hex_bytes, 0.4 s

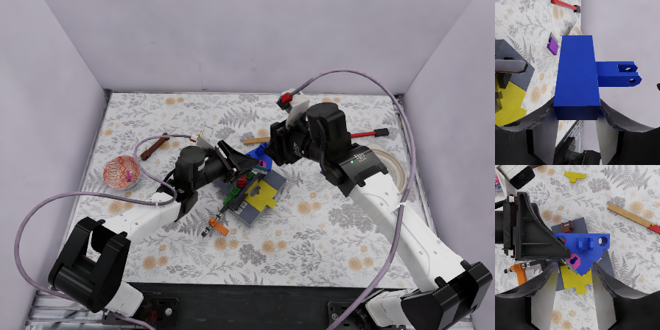R 61 626 376, -61 52 60, 77 19 61, 36. L 7 729 379, 75 27 60, 34 -94 1, 36. Camera 909, 0 89 46, 100 0 0

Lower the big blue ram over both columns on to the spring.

8068017F88007F78029EA7FF7FD8068037FA7FBFFF
